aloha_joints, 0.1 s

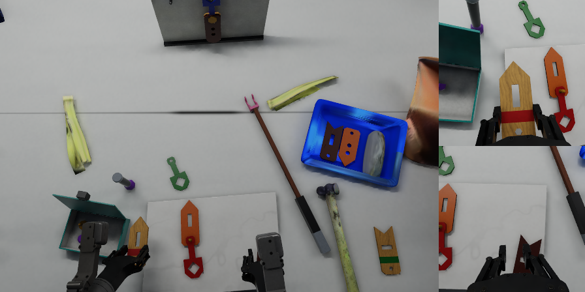R joints 91 38 -111 -120 133 1 -67, 430 -63 128, 58 10 -81, 16 -99 0, 24. L joints -69 71 85 -120 -131 22 50, 431 224 111, 50 -16 -85, 4 -98 21, 47. Camera 451 8 864, 30 3 -95, 2 -100 -2
[-1.213, 1.242, 1.481, -2.093, -2.281, 0.384, 0.881, 0.65, 1.589, 0.658, -1.932, -2.091, 2.318, 0.026, -1.162, 0.34]

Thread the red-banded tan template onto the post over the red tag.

[-1.083, 0.960, 1.438, -2.070, -2.115, 0.224, 1.201, 0.02, 1.589, 0.658, -1.932, -2.091, 2.318, 0.026, -1.162, 0.34]
